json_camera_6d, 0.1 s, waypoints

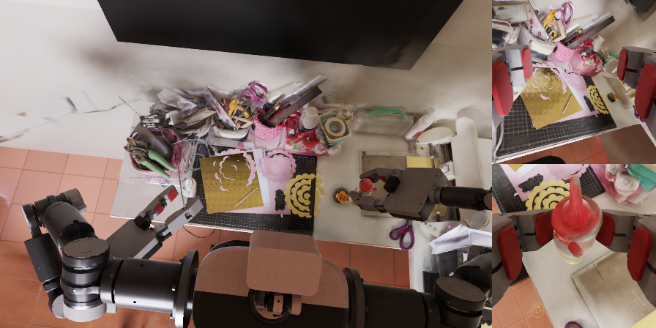R 358 75 1155, -46 -2 89, 59 -75 29, 41. L -181 97 1093, 64 -60 48, 71 23 -66, 106. Camera 1296, 1 -33 -94
{"right": {"position": [0.358, 0.075, 1.155], "rotation": [-0.667, -0.656, -0.354, 0.588, -0.755, 0.290], "gripper": 0.041}, "left": {"position": [-0.181, 0.097, 1.093], "rotation": [-0.286, -0.762, -0.581, 0.715, 0.235, -0.659], "gripper": 0.106}}

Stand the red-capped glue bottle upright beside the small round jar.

{"right": {"position": [0.357, 0.083, 1.152], "rotation": [-0.674, -0.646, -0.358, 0.579, -0.763, 0.287], "gripper": 0.040}, "left": {"position": [-0.183, 0.095, 1.094], "rotation": [-0.287, -0.759, -0.585, 0.716, 0.236, -0.657], "gripper": 0.105}}
